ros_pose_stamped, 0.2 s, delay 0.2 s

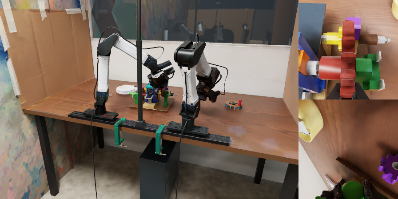R 307 -245 103, 62 41 -66, -74 5 -67, 17. L 267 -32 156, 78 4 -62, 6 -100 1, 10. Camera -982 -405 575, 88 32 -36, 34 -94 0
right_pose: {position: {x: 0.3067, y: -0.2447, z: 0.1029}, orientation: {x: -0.680, y: 0.608, z: -0.103, w: 0.397}}
right_gripper: {position: 0.0173}
left_pose: {position: {x: 0.2666, y: -0.0319, z: 0.1563}, orientation: {x: -0.901, y: -0.030, z: -0.433, w: 0.008}}
left_gripper: {position: 0.0105}

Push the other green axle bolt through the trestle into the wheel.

right_pose: {position: {x: 0.3096, y: -0.1943, z: 0.1110}, orientation: {x: -0.706, y: 0.542, z: -0.087, w: 0.447}}
right_gripper: {position: 0.0000}
left_pose: {position: {x: 0.2656, y: -0.0311, z: 0.1526}, orientation: {x: -0.903, y: -0.025, z: -0.429, w: 0.010}}
left_gripper: {position: 0.0000}
